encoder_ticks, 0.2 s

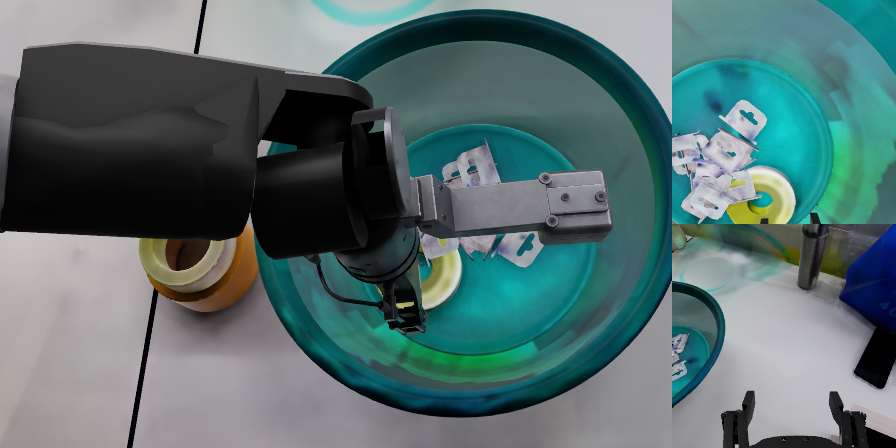R joints -25 40 57 -119 12 55 70, 365 -421 250, 75 30 -59, 39 -92 1, 70. L joints -107 -3 126 -92 -115 55 4, 328 -47 65, 1 4 -100, -98 -18 -1, 40. Camera 172 -189 724, 29 30 -91, 10 -95 -28
1767,2504,2698,691,2188,2670,2841,70,830,2011,3483,1000,740,2679,2098,40

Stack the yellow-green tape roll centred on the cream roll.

1767,2504,2698,691,2188,2670,2841,70,846,2005,3490,1011,748,2673,2095,41
